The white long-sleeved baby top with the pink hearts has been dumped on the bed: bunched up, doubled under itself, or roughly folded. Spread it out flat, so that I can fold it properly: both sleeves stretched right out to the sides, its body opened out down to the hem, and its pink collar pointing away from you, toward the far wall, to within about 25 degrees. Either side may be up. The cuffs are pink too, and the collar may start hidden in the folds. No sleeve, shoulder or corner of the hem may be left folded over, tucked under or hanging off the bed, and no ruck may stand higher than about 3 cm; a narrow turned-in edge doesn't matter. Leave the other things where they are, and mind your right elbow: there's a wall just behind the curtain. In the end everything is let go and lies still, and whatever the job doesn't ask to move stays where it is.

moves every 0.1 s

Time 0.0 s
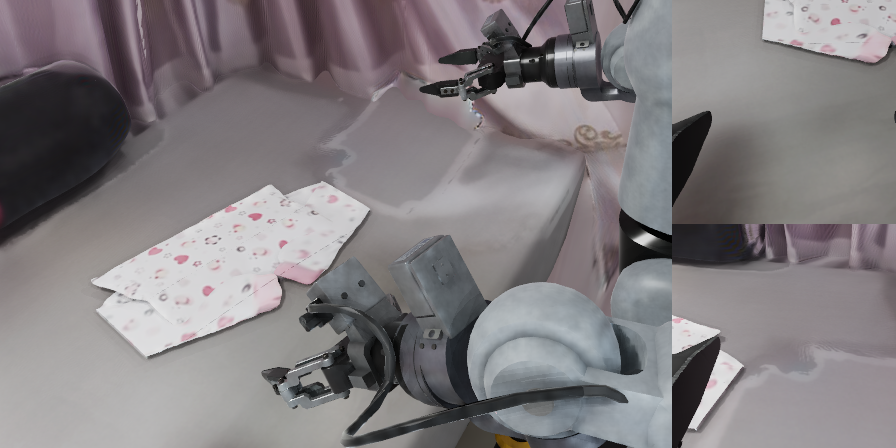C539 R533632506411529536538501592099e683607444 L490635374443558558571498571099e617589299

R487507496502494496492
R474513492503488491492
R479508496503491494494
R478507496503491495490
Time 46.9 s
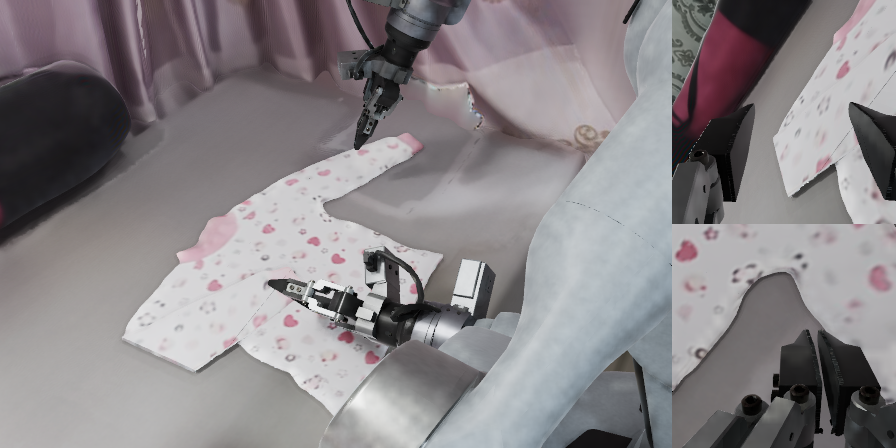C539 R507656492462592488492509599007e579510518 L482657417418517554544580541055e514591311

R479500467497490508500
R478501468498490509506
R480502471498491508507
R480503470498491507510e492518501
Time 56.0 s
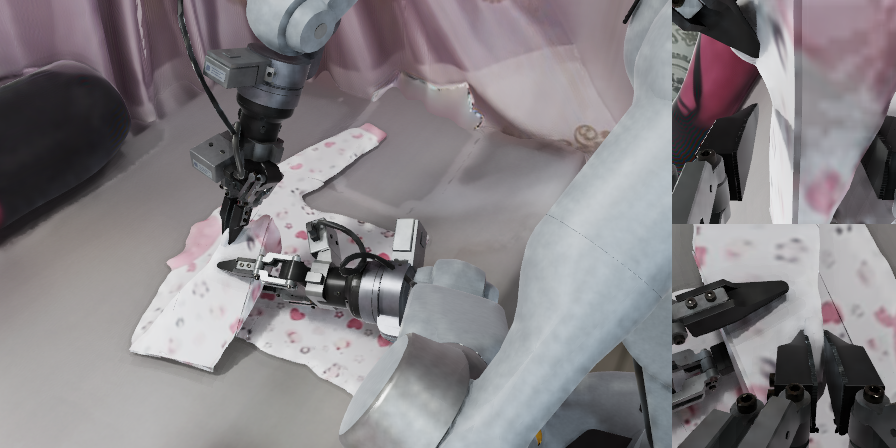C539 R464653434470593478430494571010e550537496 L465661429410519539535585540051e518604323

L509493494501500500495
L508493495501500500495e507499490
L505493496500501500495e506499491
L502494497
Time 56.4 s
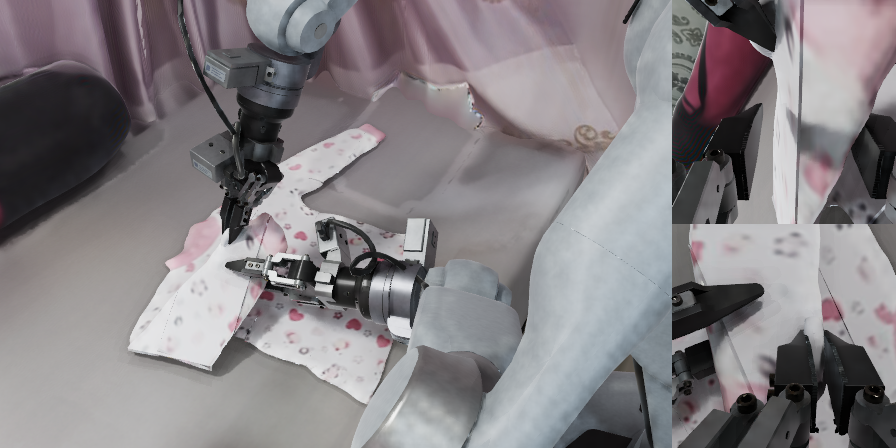C539 R464653434470593478430494571010e550537496 L467659427410519539535585540046e519604320

L500495498
L500498501
hold
hold
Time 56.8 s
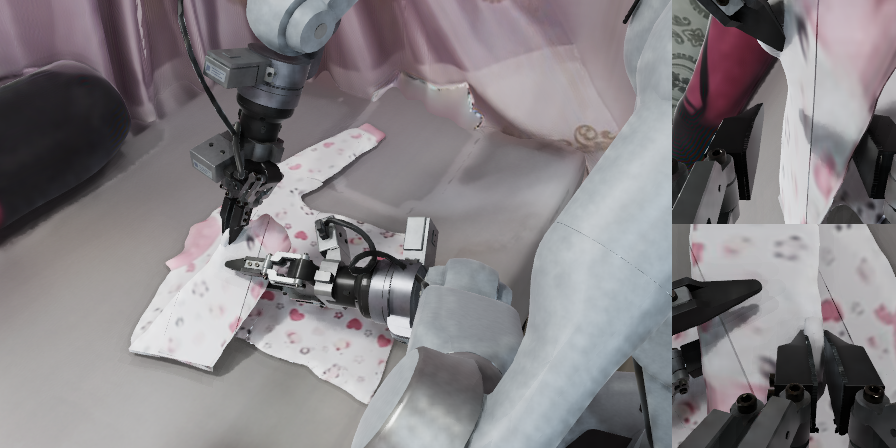C539 R464653434470593478430494571009e550537496 L467658426410519539535585540045e519603319

hold
hold
hold
hold
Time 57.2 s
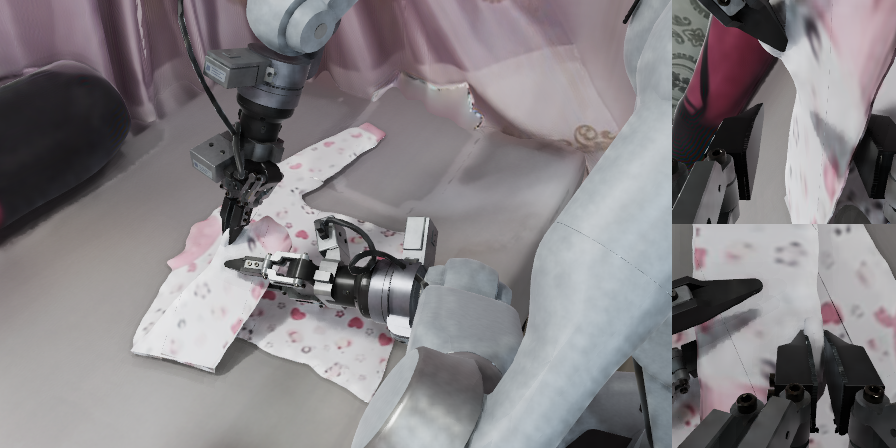C539 R464653434470593478430494571009e550537496 L467658426410519539535585540045e519603319

hold
hold
hold
hold
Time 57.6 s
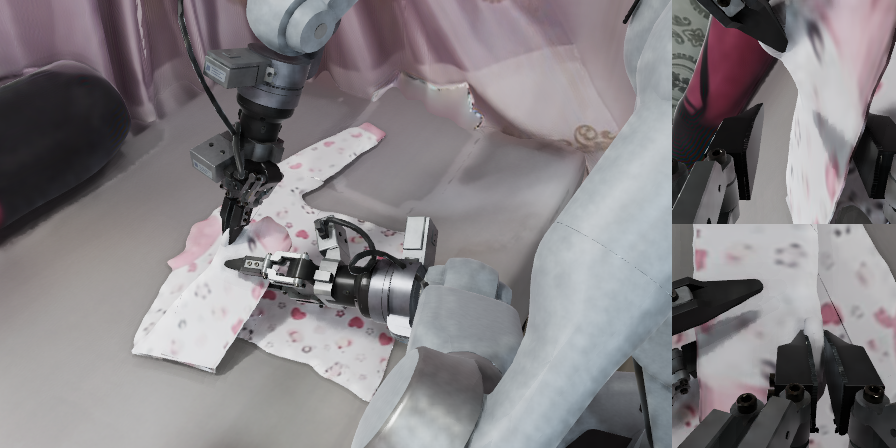C539 R464653434470593478430494571009e550537496 L467658426410519539535585540045e519603319

hold
hold
R500500500500500500530
R500500500500500500530
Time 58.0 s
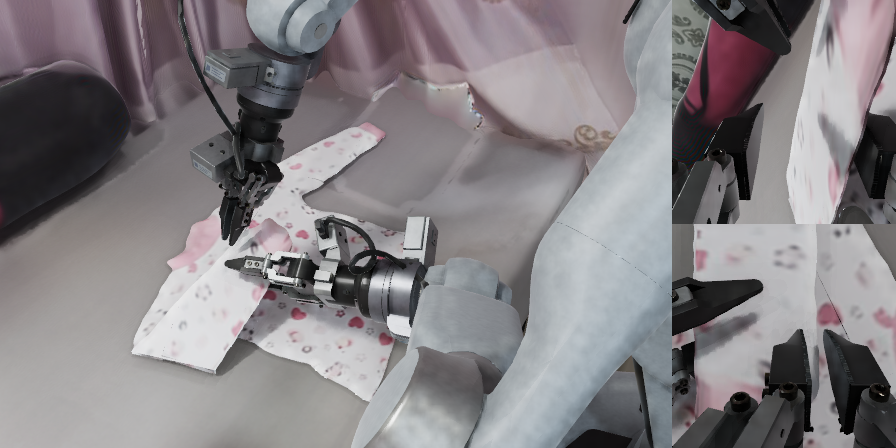C539 R464653434470593478430494571022e550537496 L467658426410519539535585540045e519603319

R500500500500500500524
R500500500500500500508
hold
hold
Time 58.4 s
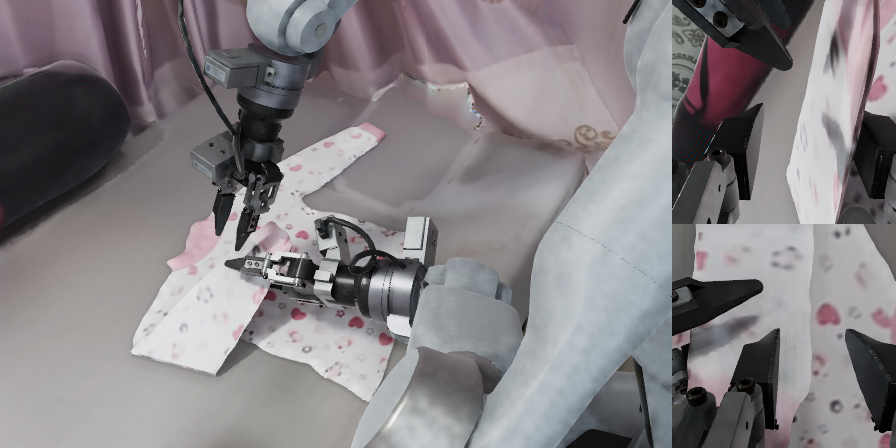C539 R464653434470593478430494571038e550537496 L467658426410519539535585540045e519603319

hold
hold
R491490507497501501500
R482480514495502503500
R473474522495504505500
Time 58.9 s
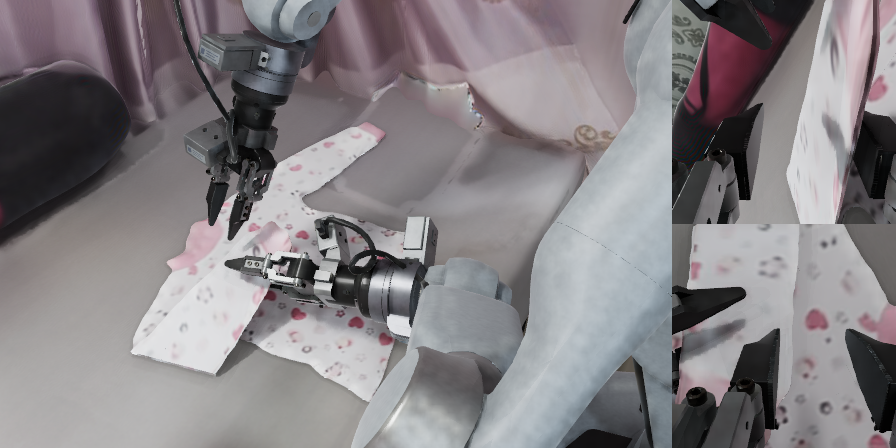C539 R461649436468591474431497572038e552535499 L467658426410519539535585540045e519603319

R490476524496504505500 L499494495506498497500
R506479526496504504500 L498488489513497495500
R513484522497504502500 L498487488512498496500
R515484519497503502500 L499489489511498496500
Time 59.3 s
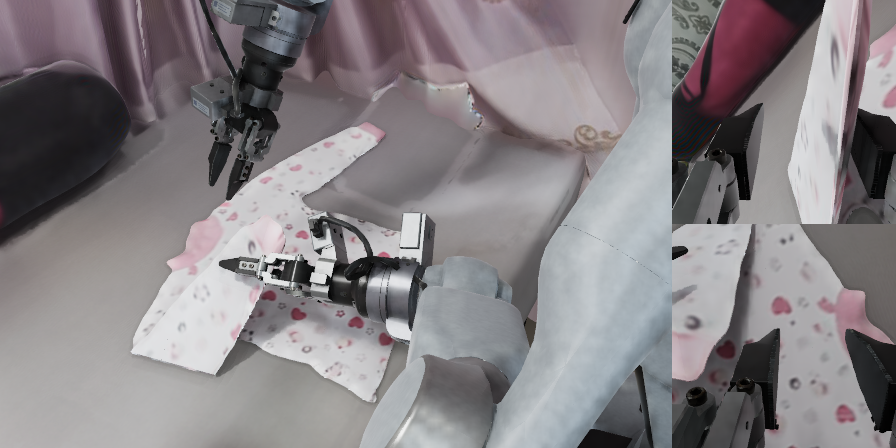C539 R462642446463588471435497576038e560531508 L466654423410518539538576553045e520601315

R518482519496503503500 L499487489513497495500e512497483
R516484522497503503500e524482521 L499488489512497495500e514498483
R517484521497503503500e523480517 L498490486512497494500
R519484523497503503500 L497490484512497493500
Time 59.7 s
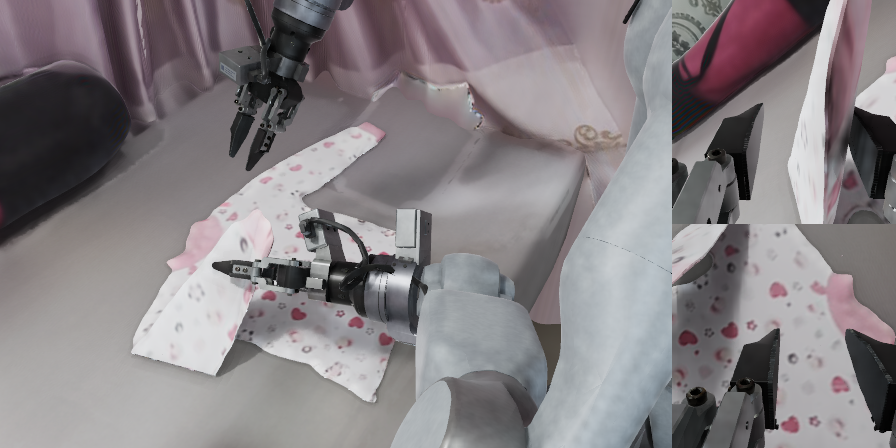C539 R469635455458585469439498579038e569526516 L465650418410518539541562567045e524599309

R518486525498504502500 L497491485510498493500
R518485523498503502500 L497491485511498493500
R519483522497503503500 L495491483512497492500e509486481
R517485523497504503500 L495492484510497492500e510488482
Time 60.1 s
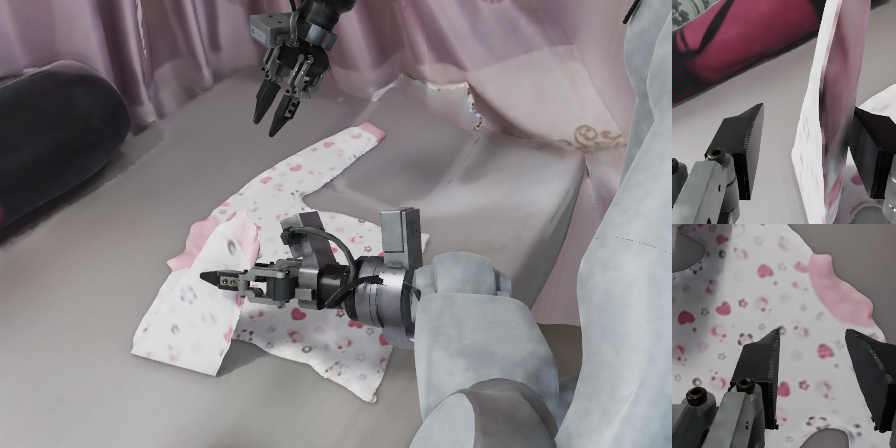C539 R475630463454583468442499582038e580522524 L463647413410521539544548576045e525594303

R510493511e513488504 L495492480512497491500
R503497501e500488496 L493492476515496490500
R500500500 L491495471516496491500
L491497472517496491500
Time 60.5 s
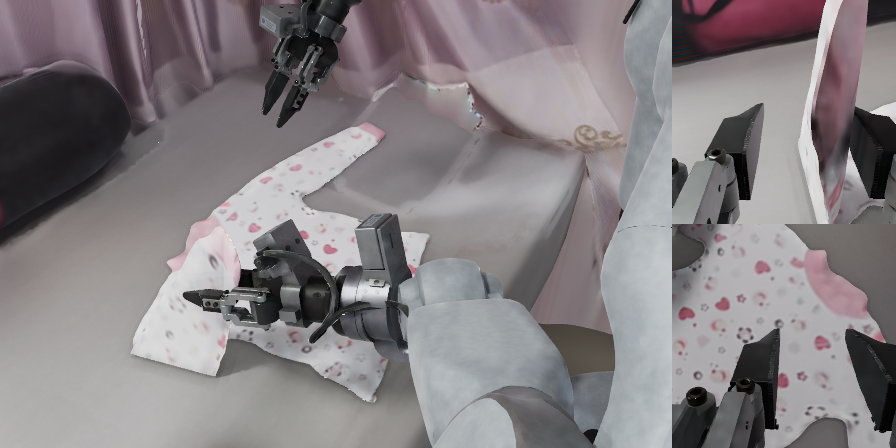C539 R478628466452582468444500583038e583519525 L460644402412526539545522587045e527583294

L491502469516496490500
L491501471517496490500
Re496493496 L491507470516495490500
Re496492495 L490512471515495490500
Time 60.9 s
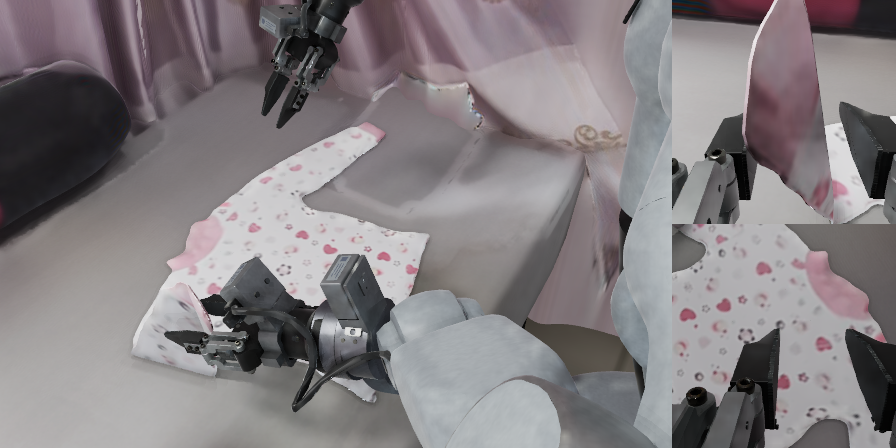C539 R478628466452581468444500583038e583518524 L456646392413529540541496591045e528573289

L490516471514495490500
L490515472514495490500e507486491
L494509481508497494500e508494494
L495510485505497495500
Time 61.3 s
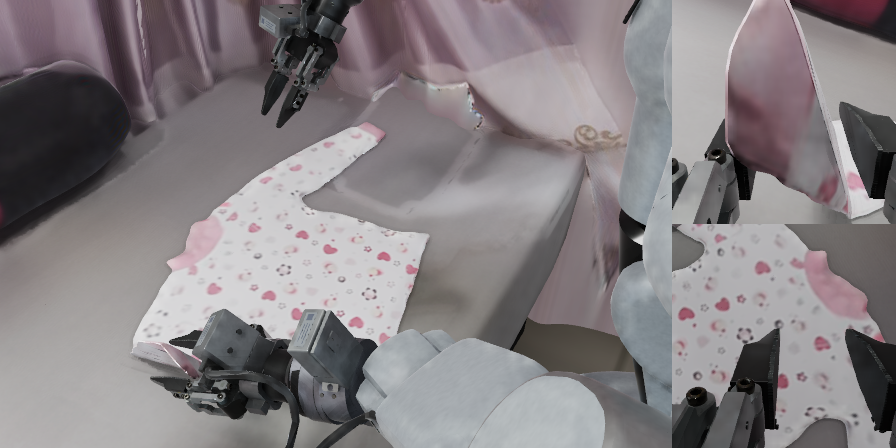C539 R478628466452582468444500583038e583517523 L453652383415534541533473590045e530567286

L496513488507496493500
L495513486507496494500
Re497494496 L497507491504498497500
Re497494496 L497507492502499497500
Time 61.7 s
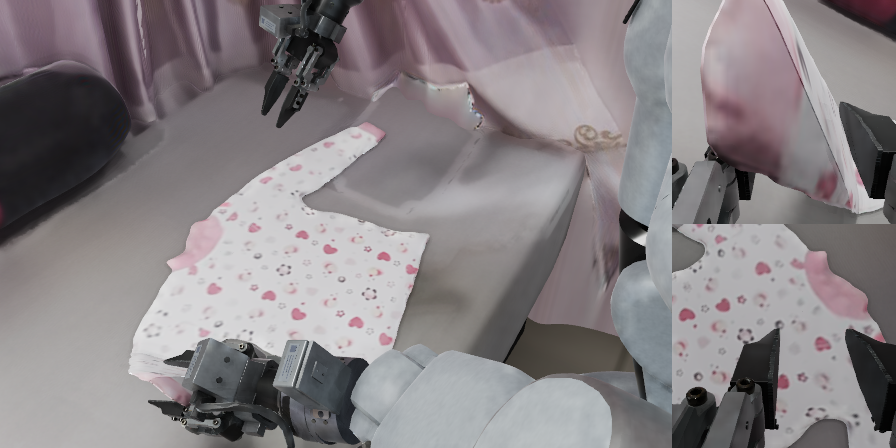C539 R478628466452582468444500583038e582516523 L452656379416536540527464589045e530567285

L497507493503498496500e507502497
L497507492503498497500e509503496
L499507494503498497500
L499506494503499497500
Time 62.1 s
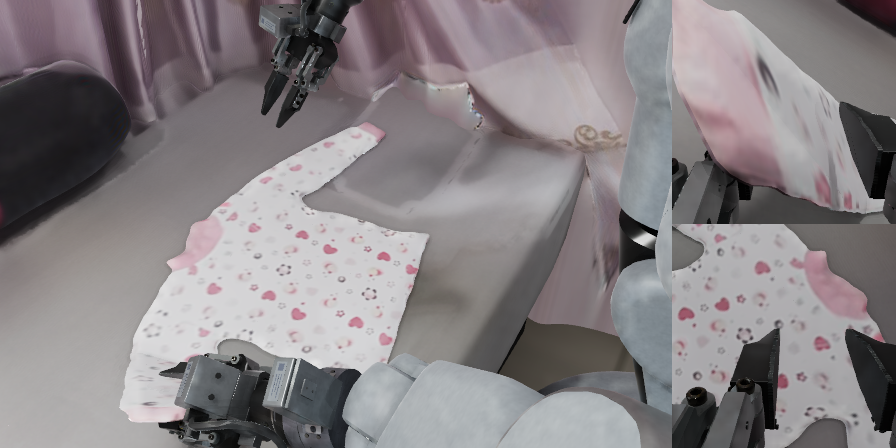C539 R478628466452582468444500583038e582516523 L451659377417539541523457587045e533567284

L499505495503499497500
L498505494502499498500
L498504495502499498500e508505497
L499503496e508505497
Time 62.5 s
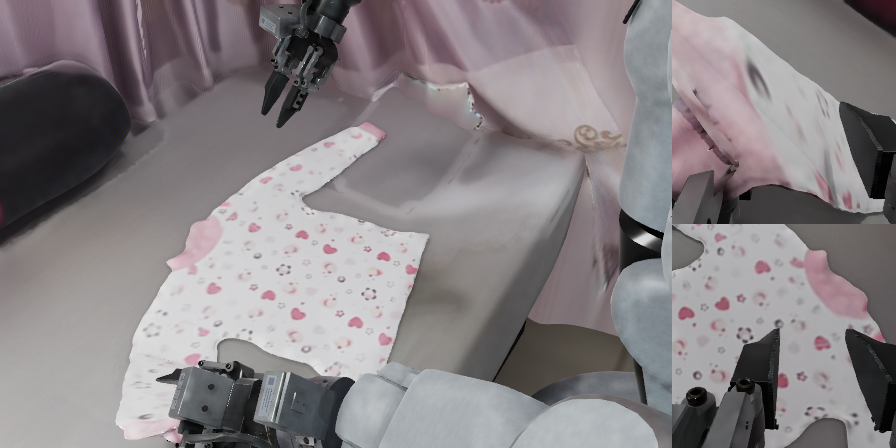C539 R478628466452582468444500583038e582516523 L450660376418540541521454586045e534568284

L500502497
hold
hold
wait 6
L499506498506496496500
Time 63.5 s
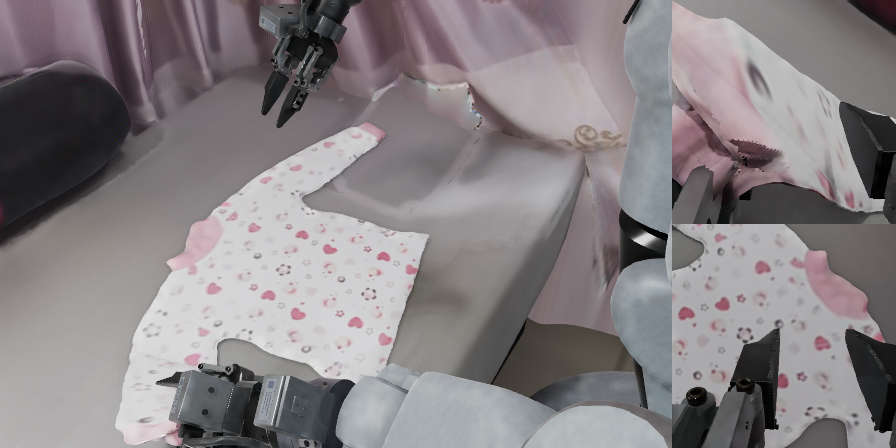C539 R478628466452582468444500583038e582515522 L450661375418541541519452586045e535569284

L498511496512493491500
L497513495514491489500
L496513495513491489500e516514498
L497512496513492490500e519517498
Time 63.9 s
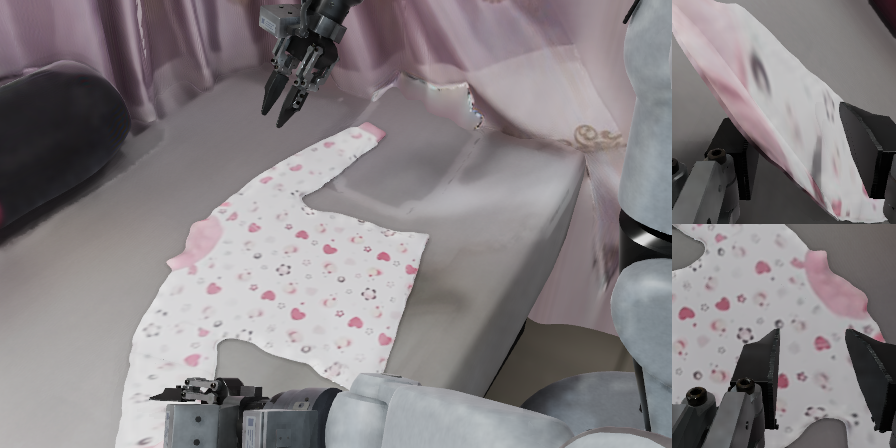C539 R478628466452582468444500583038e582515522 L450665374420545540503437577045e538572283

L498512494513492491500
L497510495512492492500
L497510496512492492500
L497509497512492492500e517516501
